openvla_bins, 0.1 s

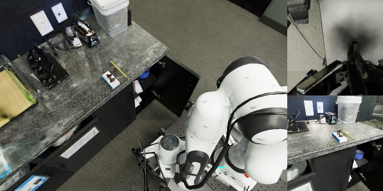R 115 388 973, 3 61 80, 76 -53 38, 9. Camera 1334, 0 -46 -89

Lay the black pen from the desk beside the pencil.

128 121 118 128 128 128 0
